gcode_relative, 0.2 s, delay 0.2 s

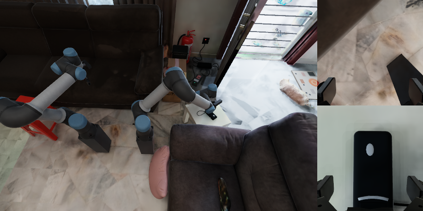R 271 -881 414, -28 -21 -94, -59 81 -1, 85. L 328 242 740, -3 0 -100, -68 -73 2, 85. Camera -481 -388 1698, 53 2 -85, 4 -100 0

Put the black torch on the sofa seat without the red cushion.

T1 G91 G1 X-0.9 Y-0.7 Z-3.6 A0.0 B0.0 C0.0 S85.0
T2 G91 G1 X0.0 Y0.0 Z0.0 A0.0 B0.0 C0.0 S85.0
